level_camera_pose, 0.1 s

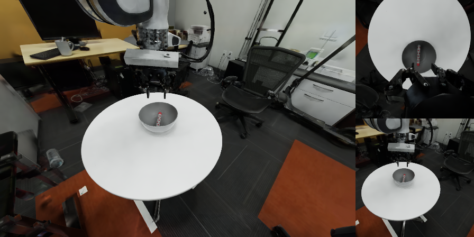R -67 258 414, 0 100 -1, -100 0 0, 60. Camera 415, 4 67 74, 100 -6 0
R483564353500600499400500500060

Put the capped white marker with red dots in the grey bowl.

R484565353500600499400500500060
